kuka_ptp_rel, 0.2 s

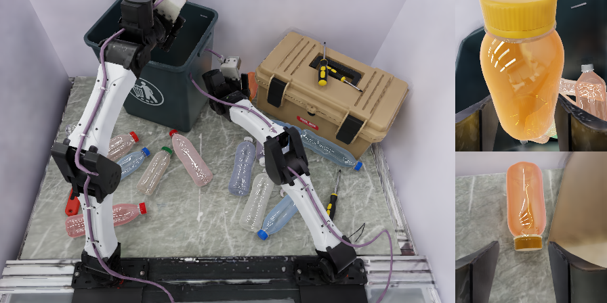R joints 32 155 139 -21 53 12, 606 -72 84, 83 -41 -37, -31 -90 30, 56. L joints -17 117 133 -33 -5 27, 564 165 389, 94 -20 -27, -31 -84 -45, 56. Camera -175 14 957, 52 -3 -85, -2 -100 3

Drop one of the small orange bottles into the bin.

R: GRIP(56.0)
L: PTP_REL {A1 -0.04, A2 0.12, A3 -0.06, A4 -0.20, A5 0.00, A6 0.05}
L: GRIP(16.1)
